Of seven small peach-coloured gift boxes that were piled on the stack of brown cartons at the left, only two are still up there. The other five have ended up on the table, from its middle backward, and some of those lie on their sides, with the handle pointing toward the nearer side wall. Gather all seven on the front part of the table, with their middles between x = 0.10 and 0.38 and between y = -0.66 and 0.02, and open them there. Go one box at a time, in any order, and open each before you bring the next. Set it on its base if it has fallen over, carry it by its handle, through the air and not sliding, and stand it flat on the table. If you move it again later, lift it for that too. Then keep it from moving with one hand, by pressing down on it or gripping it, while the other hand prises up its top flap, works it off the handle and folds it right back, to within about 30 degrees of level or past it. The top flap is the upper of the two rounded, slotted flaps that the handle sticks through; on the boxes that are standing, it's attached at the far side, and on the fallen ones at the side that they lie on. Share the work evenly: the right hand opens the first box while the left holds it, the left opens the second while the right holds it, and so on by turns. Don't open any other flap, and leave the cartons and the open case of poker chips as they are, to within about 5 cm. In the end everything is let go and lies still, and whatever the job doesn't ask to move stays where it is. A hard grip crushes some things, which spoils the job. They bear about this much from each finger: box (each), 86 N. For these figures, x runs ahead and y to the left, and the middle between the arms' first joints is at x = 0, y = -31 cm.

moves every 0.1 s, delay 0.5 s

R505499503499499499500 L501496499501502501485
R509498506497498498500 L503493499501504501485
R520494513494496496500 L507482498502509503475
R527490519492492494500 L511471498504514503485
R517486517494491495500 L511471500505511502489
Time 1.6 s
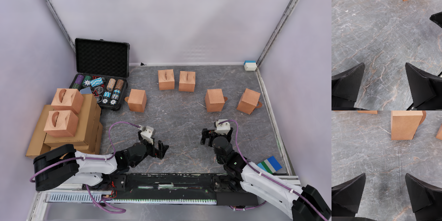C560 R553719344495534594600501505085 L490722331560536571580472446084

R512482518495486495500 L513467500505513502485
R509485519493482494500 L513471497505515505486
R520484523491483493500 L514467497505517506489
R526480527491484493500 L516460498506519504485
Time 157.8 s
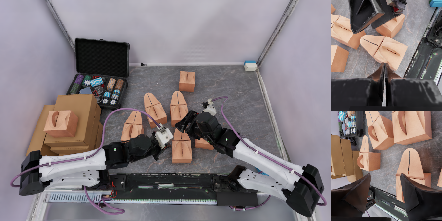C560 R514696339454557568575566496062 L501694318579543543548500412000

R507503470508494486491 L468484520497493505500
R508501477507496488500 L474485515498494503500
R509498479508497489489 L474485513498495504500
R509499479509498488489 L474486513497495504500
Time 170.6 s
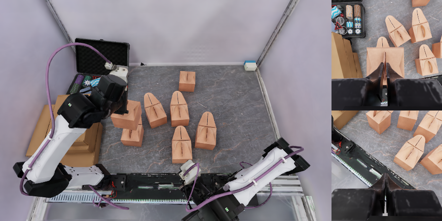C560 R509683284447544572580498560000 L460653346513566574598501482004

L521524497507495498496
L516518498506496499496
L515518499506495498496
L516520500506495499496
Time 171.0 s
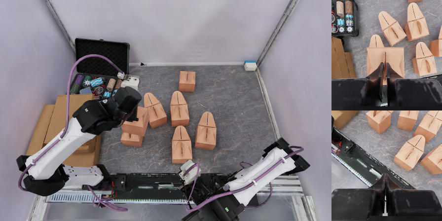C560 R509683284447544572580498560000 L467661343514566574598502480004

L521530497505495500496
L516524499504496501496
L513526499505496500496
L508528498506496499496
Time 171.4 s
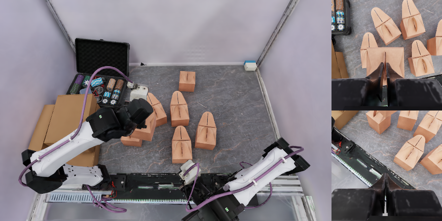C560 R509683284447544572580498560000 L474668339516565574598501478004

L508534495506496500496
L505537490505498500496
L502535491506497498496
L498538492506497498496
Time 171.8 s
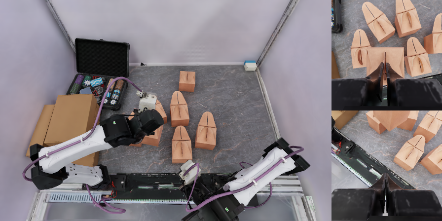C560 R509683284447544572580498560000 L481676336517565574597501477004

L496538492507497498496
L495536493507497497496
L496528496507496496496
L495526500507496496496
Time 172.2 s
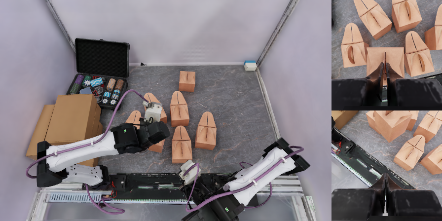C560 R509683284447544572580498560000 L484687331517566574597502476004

L496524502507496496496
L495521505507496497496
L495516506507496498496
L496508508507496499496
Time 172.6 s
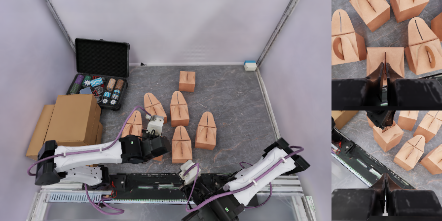C560 R509683284447544572580498560000 L484704325517566573596503474004

L495506508506496500496
L493505507506497501496
L491505507505497502496
L490505506505497503522
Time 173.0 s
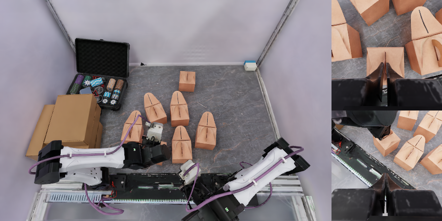C560 R509683284447544572580498560000 L484711324519565573597501474004

L489505506504497503522
L489505505504497504520
L490504505504498504500
L493501504503498502500
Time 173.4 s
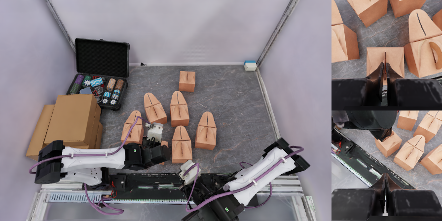C560 R509683284447544572580498560000 L485711324520563575597498475004

L496500503
L498500502
R498503503 L499496500499500497527
R495506507 L498493500497500494527
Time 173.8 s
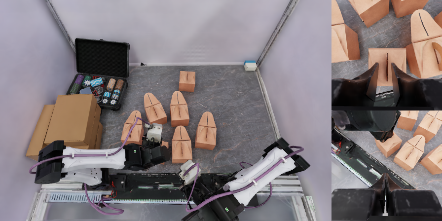C560 R509683284447544572580498560000 L484712325519562576597500477025

R489515515 L497488500493500488532
R483521522 L498482500489499482513
R478524525 L499485499486500480516
R472524523498497502500 L501491495486502480508
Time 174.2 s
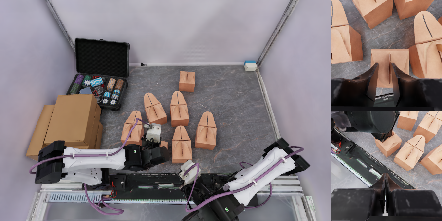C560 R509683284447544572580498560000 L483712326517561577597501478028

R469521519497495503500 L503499492486504483506
R466521518497495504500 L504501491486505483508
R465520519498494505500 L506498492486505481507
R465519518498494505500 L507496492487504481505
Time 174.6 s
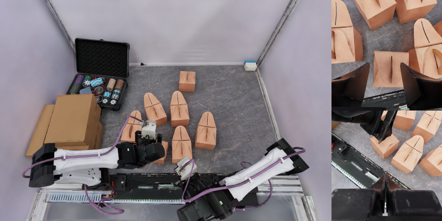C560 R508690292451544575582494557000 L481707328522561576598488482065

R466519516498494505500 L508494492487505480507
R468515512498494505500 L510494491488505481507
R471511510498494505500 L510495492489505483505
R475508508499495505500 L511494491490506484500
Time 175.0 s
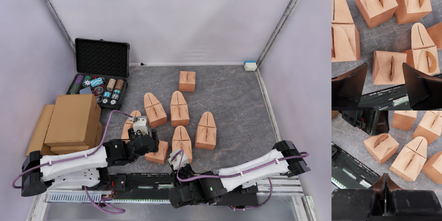C560 R502700300453546575583494556000 L478707328529564571595473486077

R481502503499495505500 L512494492492506488500
R484502502499496505500 L511496492492506487500
R486502502499496504500 L511497493493505486500
R487503503499497504500 L510497493493505485500
